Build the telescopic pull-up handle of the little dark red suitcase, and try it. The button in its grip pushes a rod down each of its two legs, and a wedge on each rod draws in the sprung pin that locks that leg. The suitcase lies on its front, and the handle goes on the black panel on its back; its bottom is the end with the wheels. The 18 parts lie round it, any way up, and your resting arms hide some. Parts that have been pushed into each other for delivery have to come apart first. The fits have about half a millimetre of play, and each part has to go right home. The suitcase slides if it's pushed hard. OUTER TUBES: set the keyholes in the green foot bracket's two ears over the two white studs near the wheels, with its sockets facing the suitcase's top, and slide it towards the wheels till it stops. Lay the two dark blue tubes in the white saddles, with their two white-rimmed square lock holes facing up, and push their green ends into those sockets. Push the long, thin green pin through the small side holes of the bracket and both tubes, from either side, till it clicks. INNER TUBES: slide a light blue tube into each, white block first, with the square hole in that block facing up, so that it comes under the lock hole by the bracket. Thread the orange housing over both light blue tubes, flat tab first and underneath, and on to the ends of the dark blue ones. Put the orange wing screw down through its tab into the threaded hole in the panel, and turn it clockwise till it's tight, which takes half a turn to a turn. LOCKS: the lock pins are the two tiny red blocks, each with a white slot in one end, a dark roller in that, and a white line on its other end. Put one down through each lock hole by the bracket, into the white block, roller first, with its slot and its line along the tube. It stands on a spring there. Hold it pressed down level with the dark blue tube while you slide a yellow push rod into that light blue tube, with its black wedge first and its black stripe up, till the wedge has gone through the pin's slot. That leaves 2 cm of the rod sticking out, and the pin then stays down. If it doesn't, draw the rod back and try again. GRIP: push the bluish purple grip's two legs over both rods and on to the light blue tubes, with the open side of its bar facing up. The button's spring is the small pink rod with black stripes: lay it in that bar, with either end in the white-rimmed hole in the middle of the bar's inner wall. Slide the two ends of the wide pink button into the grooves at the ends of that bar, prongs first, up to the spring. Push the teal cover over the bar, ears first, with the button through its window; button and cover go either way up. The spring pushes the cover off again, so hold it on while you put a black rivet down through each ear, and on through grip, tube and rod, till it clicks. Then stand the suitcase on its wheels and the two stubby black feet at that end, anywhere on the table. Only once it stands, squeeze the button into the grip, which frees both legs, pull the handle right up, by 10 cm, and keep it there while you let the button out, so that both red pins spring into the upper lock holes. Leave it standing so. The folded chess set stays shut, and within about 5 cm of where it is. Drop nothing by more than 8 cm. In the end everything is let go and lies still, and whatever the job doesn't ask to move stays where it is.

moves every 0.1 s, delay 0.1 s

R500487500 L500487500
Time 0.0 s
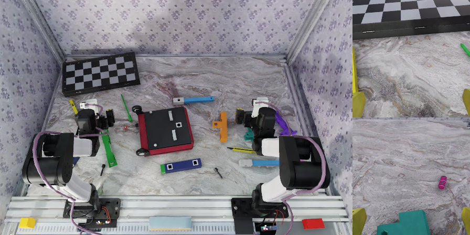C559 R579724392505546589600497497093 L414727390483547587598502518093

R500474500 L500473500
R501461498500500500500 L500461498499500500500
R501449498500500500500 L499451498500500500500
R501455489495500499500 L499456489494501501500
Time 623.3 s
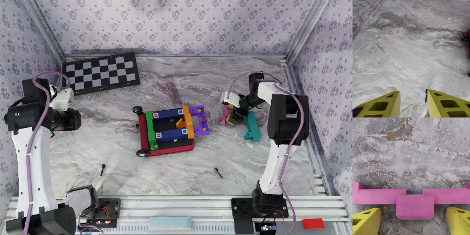C559 R557739396451587510521500598064 L414680352499589546600499504024

hold
R500500499500500500460
R500500499500500500460
R500500500500500500477
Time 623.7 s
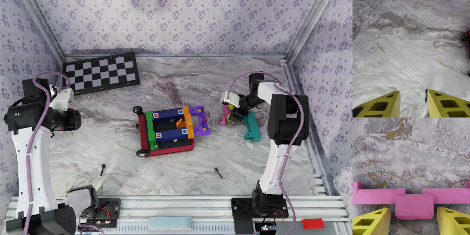C559 R557739396451587510521500598033 L414680352499589546600499504024

R500499500500500500489
R500499500500500500489
R500499500500500500489
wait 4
R498485498500499500490
R497470496500497500490
R488457484500490501490
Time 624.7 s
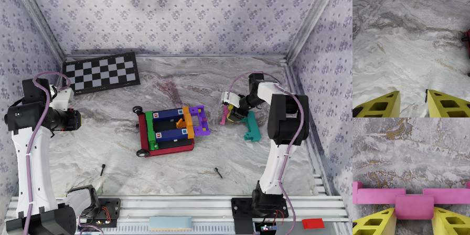C559 R557739395451587509520501598033 L414680352499589546600499504024

R480445475501483501490
R472441466503477502490
R469442461503473503490
R472451462503475504490
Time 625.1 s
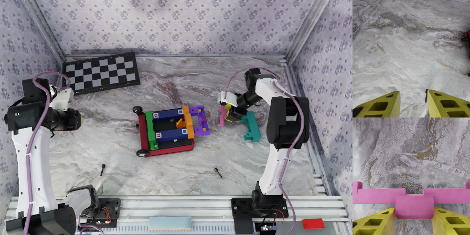C559 R550728387451587499503503600033 L414680352499589546600499504024

R476459466502478505490
R480469475502485505490
R480475483502490505490
R480480490503494505490
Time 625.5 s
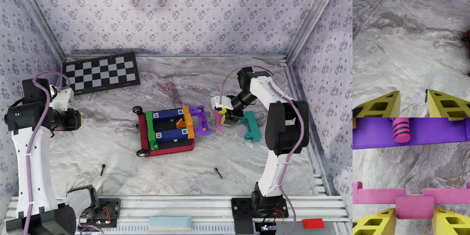C559 R543723379452587490486504599033 L414680352499589546600499504024

R480483492503496505490
R486484494503498505490
R491484497503499505490
R494483499503500505490
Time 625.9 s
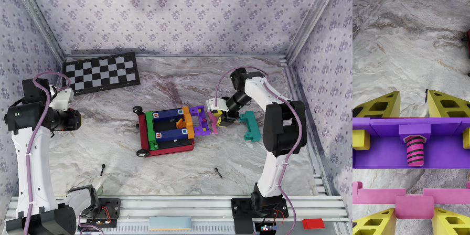C559 R540723377452587487482504598033 L414680352499589546600499504024

R495483500504500505490
R495483500504501505490
R495483500504501504490
R496485500503500504490
R497491500502500503490
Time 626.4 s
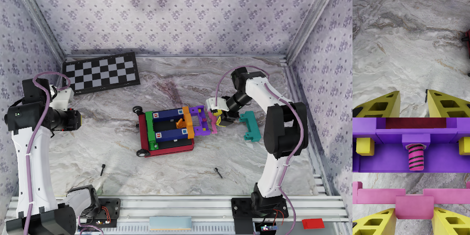C559 R539721377450586490482502598033 L414680352499589546600499504024

R498497500
hold
hold
hold
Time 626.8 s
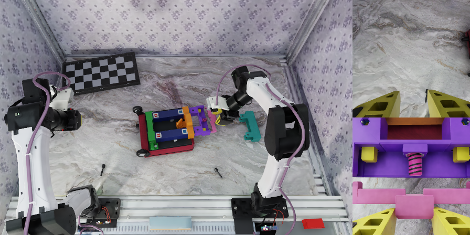C559 R538719377448585490482500598033 L414680352499589546600499504024

hold
R499501500
R497500500
R495500500
R493500499
R492500499
R493500500
R495500501
R496501500
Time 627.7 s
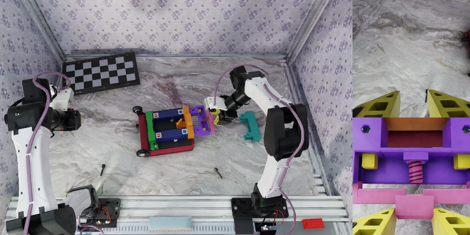C559 R536719377448585490482501598033 L414680352499589546600499504024

R497501500
hold
hold
hold
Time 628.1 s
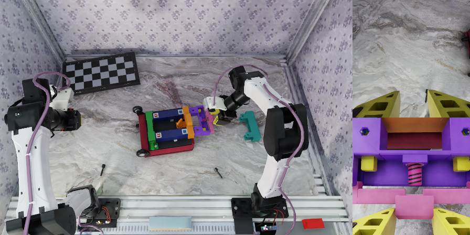C559 R536719377448585490482500598033 L414680352499589546600499504024

hold
hold
hold
hold
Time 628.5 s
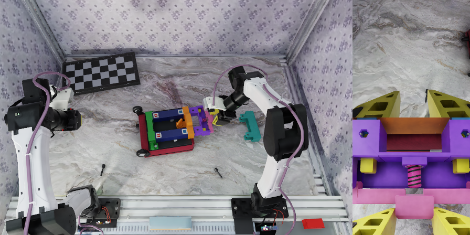C559 R535719377448585491482500598033 L414680352499589546600499504024

R499500500
R496500499
R495500499
R494500499500501499490
R497500500
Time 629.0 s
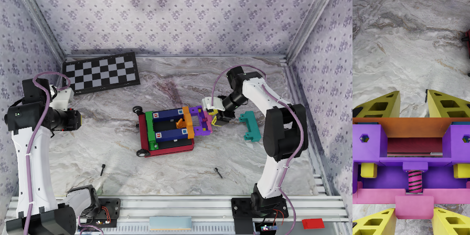C559 R534719376448585490482500598033 L414680352499589546600499504024

hold
hold
hold
R500500501500500499516
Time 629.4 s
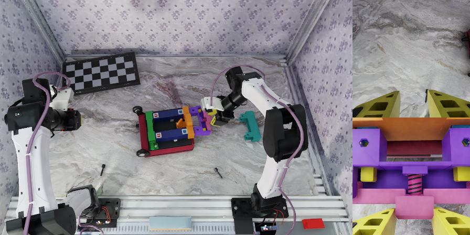C559 R533719376448585491483501599033 L414680352499589546600499504024

R500500501500500500516
R500500501500500500512
R501500501
R502500501
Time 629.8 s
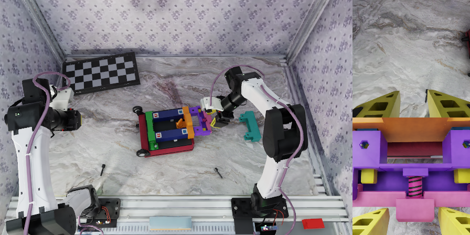C559 R533719376448585490483501599047 L414680352499589546600499504024

R502500501
R507487502
R512474503500502499500
R520469504497508496517
R528469504494515493517
R536482501488525488509
R541492499483533485500
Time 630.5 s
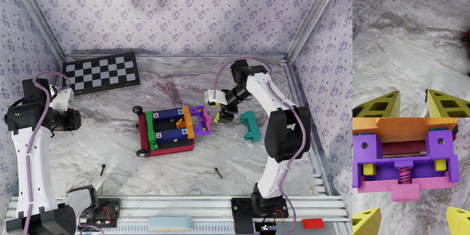C559 R539710380450586495495502600064 L414680352499589546600499504024

R544500498482539483500
R547502500482543482500
R548503500484545481500
R549503500485546481500
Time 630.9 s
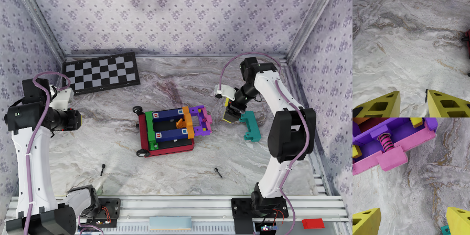C559 R549711380461592497529515595064 L414680352499589546600499504024

R549504499487547481500
R550505498488548482500
R551507496490549482500
R551509493490549482500
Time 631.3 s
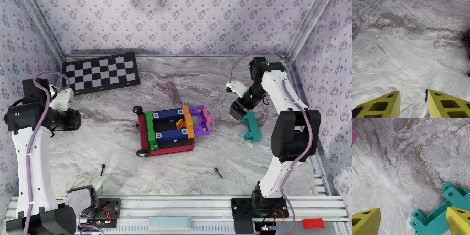C559 R562713381475597501569517570064 L414680352499589546600499504024

R548511492492545483500
R544511494494542483500
R538513496497535485500
R533514498498530487500
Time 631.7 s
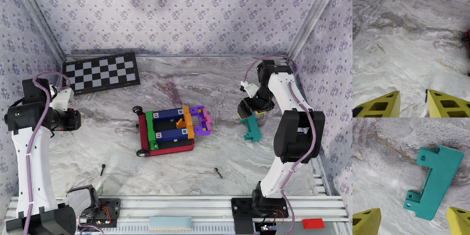C559 R575717379491600499595509529064 L414680352499589546600499504024

R524517500500520490500
R518520502501513492500
R513515502501507494500
R511509503501504495500
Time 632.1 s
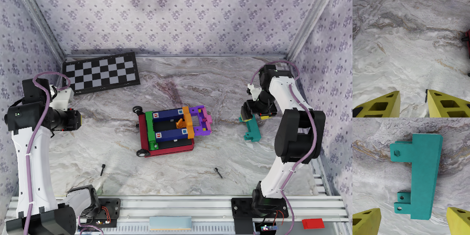C559 R578722378496600499599504513064 L414680352499589546600499504024

R510504504501502496500
R509503502501502496500
R509503501500501496500
R509503500500501496500
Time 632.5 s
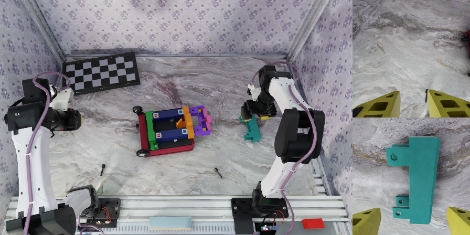C559 R579722379497600501599503513064 L414680352499589546600499504024

R508503500499501497500
R506503499
R503502499
R501502500
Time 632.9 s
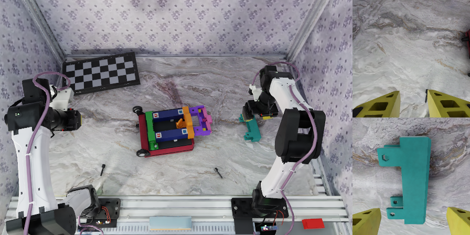C559 R581722379500600501599500512064 L414680352499589546600499504024

R500502499
R499502500
R499502500
hold
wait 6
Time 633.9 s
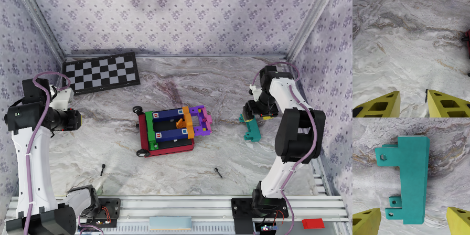C559 R581723379500600500599500511064 L414680352499589546600499504024

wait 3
R500510499
R501521499
R501526499
R501527499
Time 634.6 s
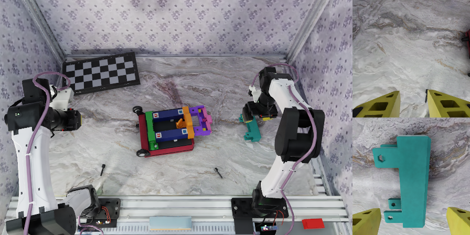C559 R581727378500600499599501511064 L414680352499589546600499504024

R501522502
R501520504
R501514504
R501509502
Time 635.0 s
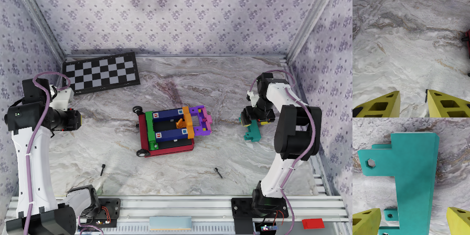C559 R581733378500600499599500512064 L414680352499589546600499504024

R500505501
R500504500
R500503499
R500503499
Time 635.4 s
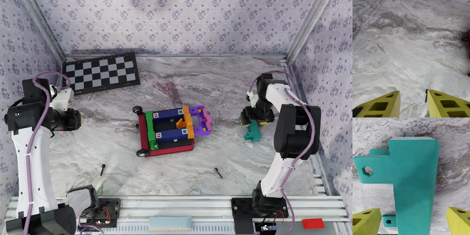C559 R581733379500600500599500512064 L414680352499589546600499504024

R500502499
hold
hold
hold
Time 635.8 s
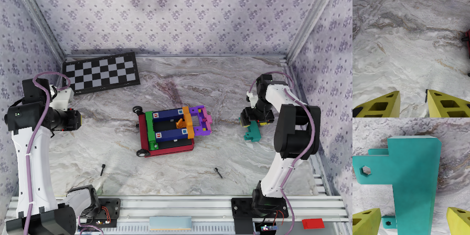C559 R581734379500600500599500512064 L414680352499589546600499504024

R500500500500500500460
R501500499500500500460
R501500499500500500477
R501500499500500500488
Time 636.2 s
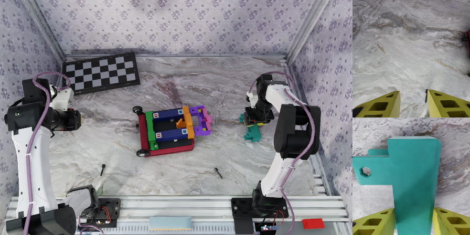C559 R581734379500600500599500512035 L414680352499589546600499504024

R501500499500500500488
R501500499500500500488
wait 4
R497486499
R493472499
R478463499500498500490
R463454501
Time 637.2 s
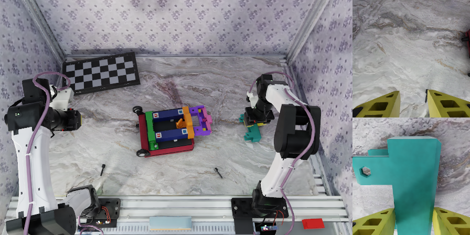C559 R581733378499600498599501511035 L414680352499589546600499504024

R444451504502497501490
R433453502502498502490
R436459499501499502490
R443463496500501502490
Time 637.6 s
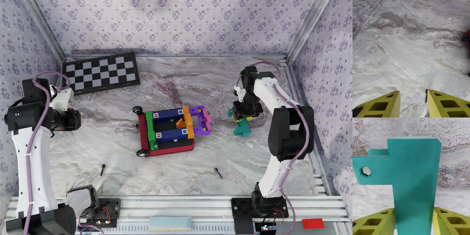C559 R565724380500600500598501518035 L414680352499589546600499504024

R455470495500503503490
R462476495499503503490
R470485494498503502490
R474490495498502502490
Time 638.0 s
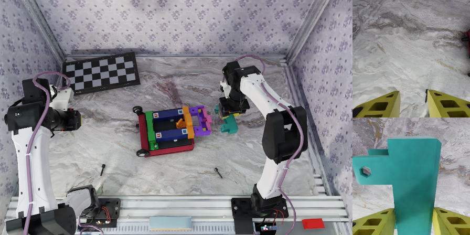C559 R552717380498600501598501519035 L414680352499589546600499504024

R476495496
R477498496
R481498497
R485497499
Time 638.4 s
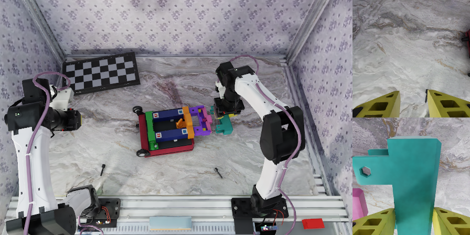C559 R547717378498600500598502518035 L414680352499589546600499504024

R489496500
R490496501
R490496501
R490496500
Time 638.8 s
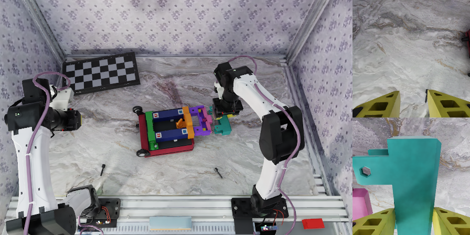C559 R546717378498600500598502517035 L414680352499589546600499504024

R491496500
R494496499
R498497499
hold
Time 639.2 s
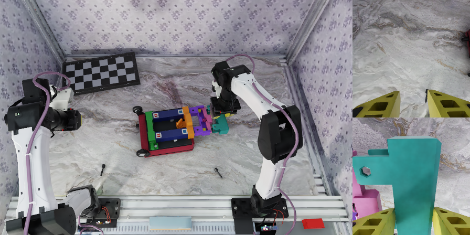C559 R544716378497600500598503517035 L414680352499589546600499504024

hold
hold
hold
hold
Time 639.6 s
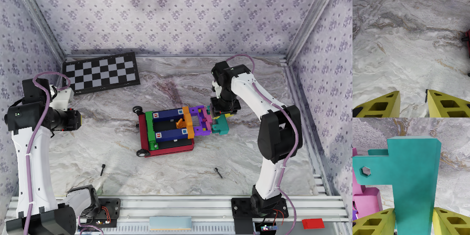C559 R544716378497600499598503517035 L414680352499589546600499504024

hold
R498500501
R496500500
R495500500
R494500499
R494500499
R494500499
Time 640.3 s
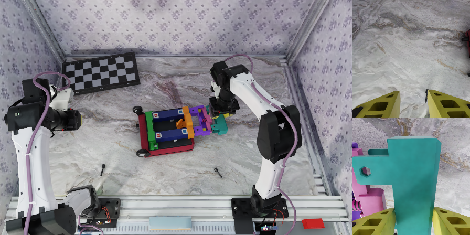C559 R542716378497600499598503517035 L414680352499589546600499504024

R494500499
R494500499
R494500499
R494500499
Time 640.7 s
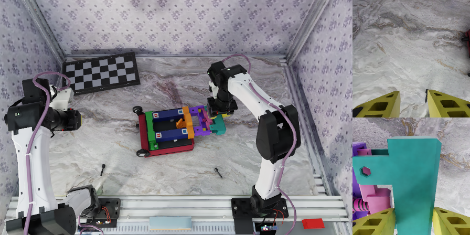C559 R540716378497600500598503517035 L414680352499589546600499504024

R496500499
R498500500
hold
hold
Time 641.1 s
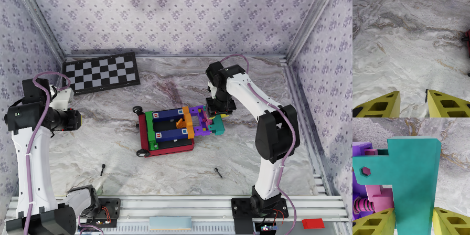C559 R539716377497600500598503517035 L414680352499589546600499504024

R497500499
R494500498
R491500498
R490500498
R491500498500501500490
R492500498
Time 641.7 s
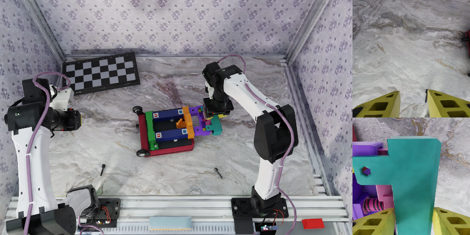C559 R536716377497600500598504518035 L414680352499589546600499504024

R495500499
R497500499
hold
hold
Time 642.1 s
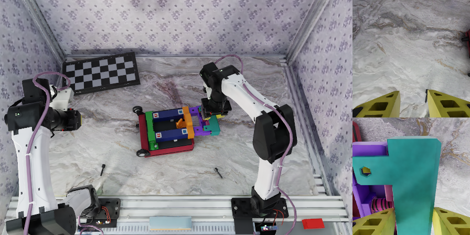C559 R535716377496600500599504517035 L414680352499589546600499504024

hold
R498500500
R496500499
R494500499
R494500499
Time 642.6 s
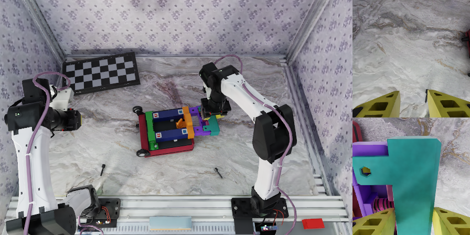C559 R534716376497600500599504517035 L414680352499589546600499504024

R494500499
R495500499
R495500499
R495500500
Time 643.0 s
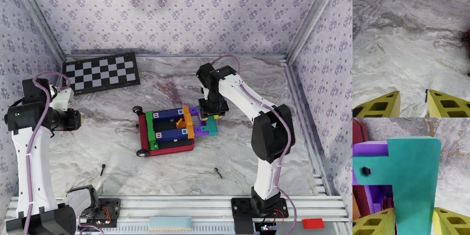C559 R532716376496600500599504517035 L414680352499589546600499504024

R497500500
hold
hold
hold
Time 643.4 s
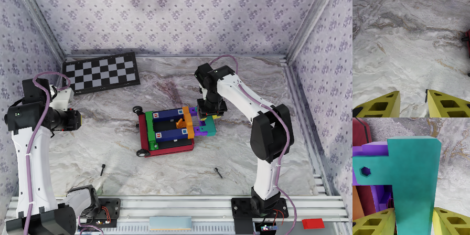C559 R531716376496600500599504517035 L414680352499589546600499504024

R500500500500500500514
R500500500500500500510
R500500500500500500507
hold
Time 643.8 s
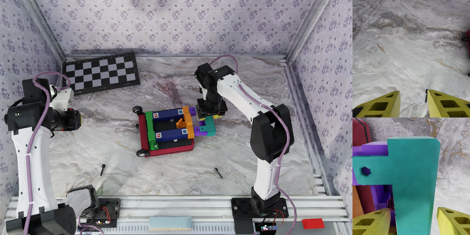C559 R531716376497600500599503517045 L414680352499589546600499504024

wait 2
R501486499
R501472498
R503464486503499499491
R506464471503498498491
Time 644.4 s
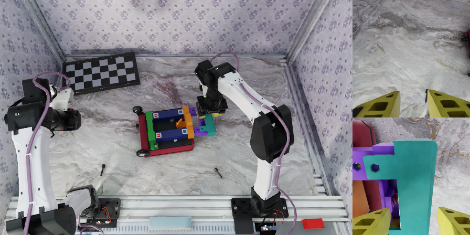C559 R530710377495600502598504517041 L414680352499589546600499504024

R512470446505496496495
R517471430509493496500
R522484423510490496500
R524498426511488497500
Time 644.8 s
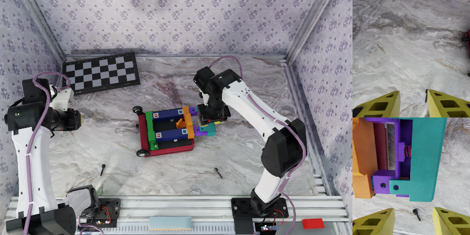C559 R532702356496600504597502526036 L414680352499589546600499504024

R524520436509486498500
R522535444508484500500
R517542458507483502500
R513544467507482503500
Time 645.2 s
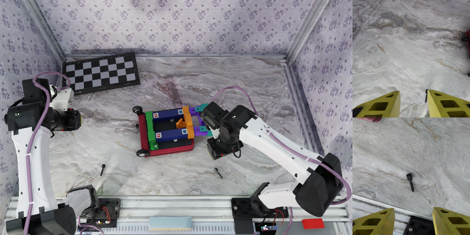C559 R541712331499600503591499542036 L414680352499589546600499504024

R506540480507484504500
R502537488506486505500
R497530499506491505500
R495526506506494505500
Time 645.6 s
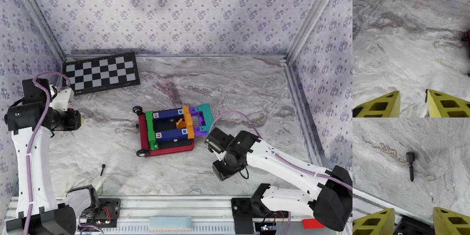C559 R545724323500600503585499552036 L414680352499589546600499504024

R493515509506496506500
R493508508506497505500
R495504507505497504500
R497504505504497503500
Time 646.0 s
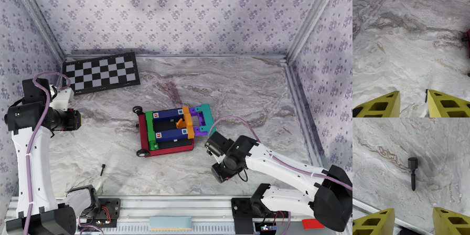C559 R544728323497600505584500554036 L414680352499589546600499504024

R499504504503498502500
R500504503503498502500
R500502503503498501500
R499500503503499502500
